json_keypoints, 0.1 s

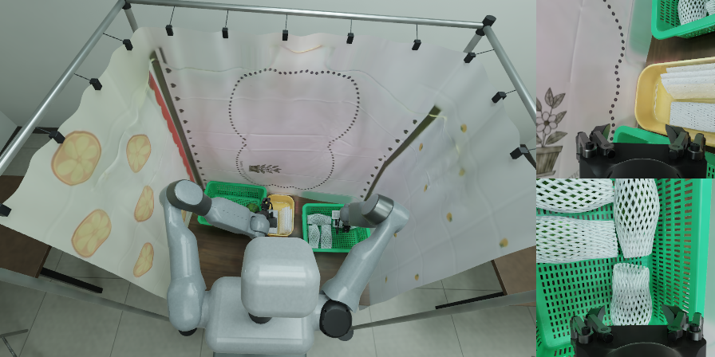R 500 -435 79, 27 -19 -95, 96 -3 28, 82. L 513 -23 214, 69 -20 -70, -72 -7 -69, 80. Camera -86 -4 1468, 52 0 -85, 3 -100 2
{"right": {"points": [468.0, -412.6, 192.4, 451.2, -433.2, 64.9, 548.8, -436.6, 93.0]}, "left": {"points": [430.4, 1.5, 297.8, 476.7, -26.8, 179.7, 548.7, -19.4, 248.2]}}

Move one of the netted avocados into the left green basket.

{"right": {"points": [474.0, -417.7, 162.0, 456.4, -438.3, 34.5, 553.9, -441.9, 62.0]}, "left": {"points": [430.3, 1.3, 297.9, 477.0, -27.0, 180.1, 548.4, -19.5, 248.1]}}
